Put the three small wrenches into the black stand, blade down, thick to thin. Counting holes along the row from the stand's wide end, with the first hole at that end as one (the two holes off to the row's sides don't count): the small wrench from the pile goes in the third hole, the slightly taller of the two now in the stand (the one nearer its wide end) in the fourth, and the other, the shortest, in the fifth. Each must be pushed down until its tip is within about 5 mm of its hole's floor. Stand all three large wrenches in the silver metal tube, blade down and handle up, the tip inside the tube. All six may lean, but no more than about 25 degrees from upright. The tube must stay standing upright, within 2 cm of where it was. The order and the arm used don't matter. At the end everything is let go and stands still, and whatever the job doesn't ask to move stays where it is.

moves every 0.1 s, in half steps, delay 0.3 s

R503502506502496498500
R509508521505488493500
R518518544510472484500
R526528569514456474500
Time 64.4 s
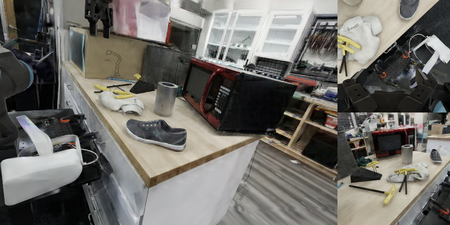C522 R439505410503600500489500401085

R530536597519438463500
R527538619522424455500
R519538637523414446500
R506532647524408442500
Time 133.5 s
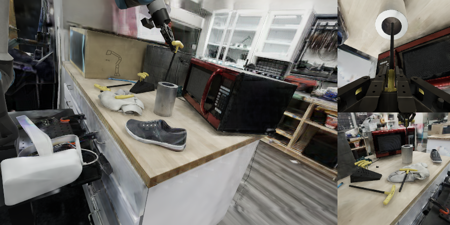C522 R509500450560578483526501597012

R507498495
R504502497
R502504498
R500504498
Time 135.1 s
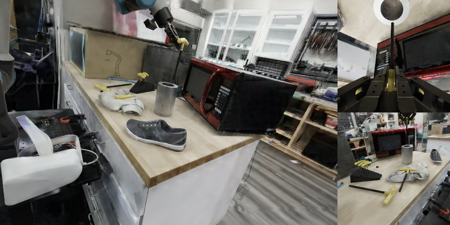C522 R513506449565574483526500597012

R467702497
R467656493
R473610496
R481570497
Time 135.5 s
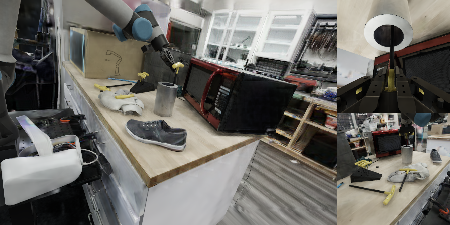C522 R512531449565574483526500597012

R488538500
R494518501
R496508503
R498504502
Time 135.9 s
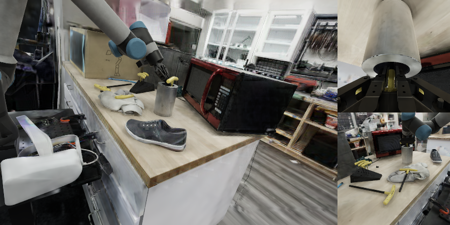C522 R509544448565574483526500597012

R498502502
hold
hold
hold
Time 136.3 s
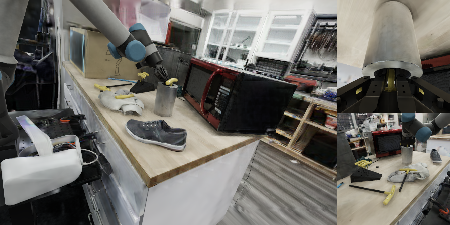C522 R509544448565574483526500597012

R498500502500498502514
R498500502500498502507
R498500502500500502507
R500500500500500502507
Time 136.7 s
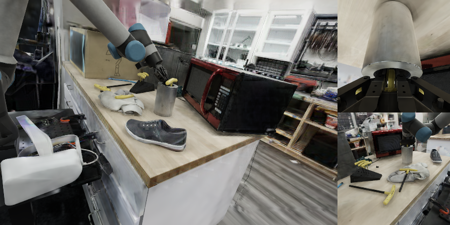C522 R508544448565574483526500597012

R496496501
R500500500500500500500
hold
R502498500
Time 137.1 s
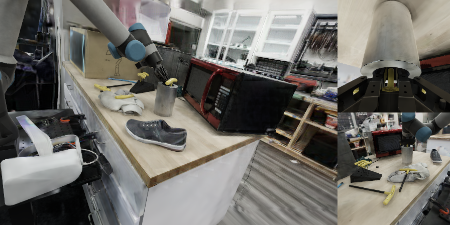C522 R509544449565574483525500597019

hold
R498494500
R496490503
R488474504
R479460507
R465434509500500500507
R453410513500500498507
R443388514502500498507
R436374517502500498507
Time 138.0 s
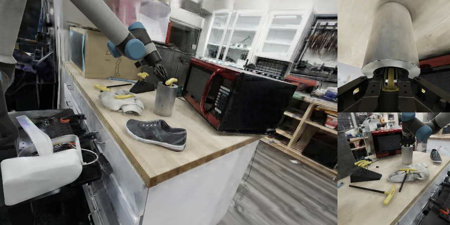C522 R507542449565574483525500597019

R441384514
R449398513
R465426509
R478450505
